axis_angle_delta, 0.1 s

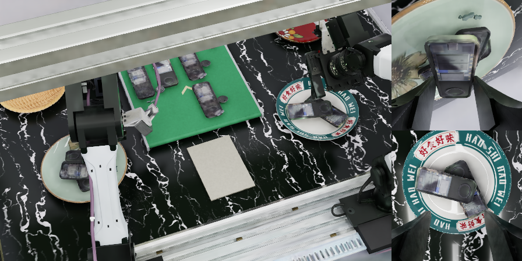R 267 -277 118, 56 0 -83, 1 -100 1, 64. L 320 288 56, -38 16 -91, -90 18 41, 47. Camera -522 323 1198, 57 -20 -80, -33 -94 0

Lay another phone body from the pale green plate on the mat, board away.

right position: 0.0 0.0 0.0; gripper: 6.4
left position: -1.5 -3.7 4.2; rotation: 0.00 -0.26 0.97 15.4; gripper: 0.0
